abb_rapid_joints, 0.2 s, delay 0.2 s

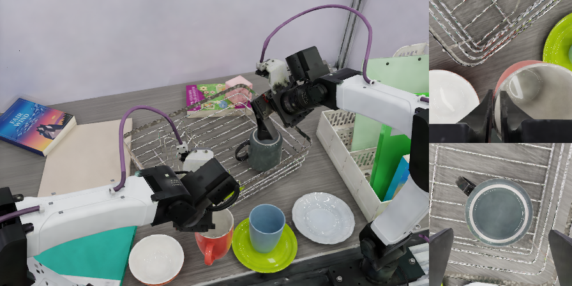R joints 15 83 64 -29 -10 -11, 355 -180 167, 59 35 -73, 51 -86 0, 93. L joints -73 73 55 -45 -31 -47, 147 62 143, 61 -21 -77, -30 -95 2, 5. Camera -348 148 890, 67 -17 -72, -24 -97 0
T_ROB_R: MoveAbsJ [15.3,83.0,64.2,-29.2,-9.9,-10.9], vmax, fine, tool0;
T_ROB_R: g_MoveTo 92.6;
T_ROB_L: MoveAbsJ [-72.5,73.2,55.0,-45.1,-31.2,-47.5], vmax, fine, tool0;
T_ROB_L: g_MoveTo 5.5;

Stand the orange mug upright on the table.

T_ROB_R: MoveAbsJ [15.3,83.0,64.2,-29.3,-9.9,-10.9], vmax, fine, tool0;
T_ROB_L: MoveAbsJ [-73.0,74.4,50.7,-40.7,-33.8,-48.6], vmax, fine, tool0;
T_ROB_L: g_MoveTo 0.0;
